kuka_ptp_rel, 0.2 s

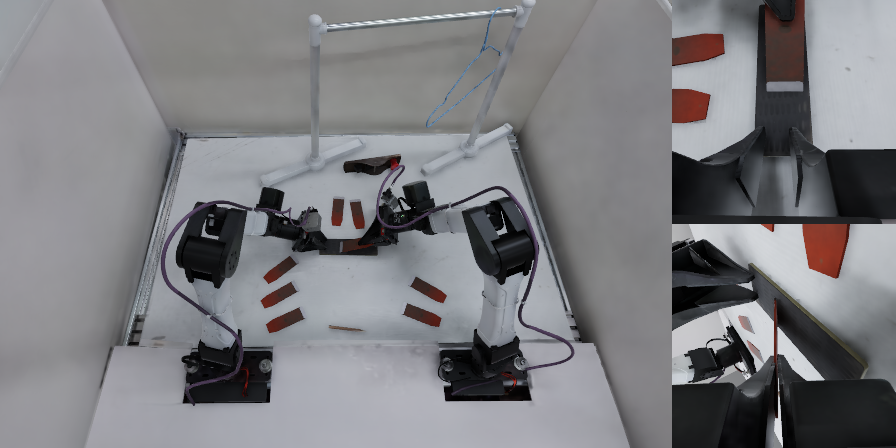R joints 20 117 61 3 -51 43, 325 -28 41, 7 86 -50, -5 -50 -87, 2. L joints -13 115 56 -5 66 64, 330 83 24, -3 -93 -37, -100 4 -3, 19. Camera -162 53 978, 50 -1 -87, -1 -100 0

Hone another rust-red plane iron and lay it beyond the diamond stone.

R: PTP_REL {A1 -4.53, A2 0.02, A3 -0.06, A4 -5.03, A5 -3.53, A6 -6.92}
R: GRIP(0.0)
L: GRIP(20.3)
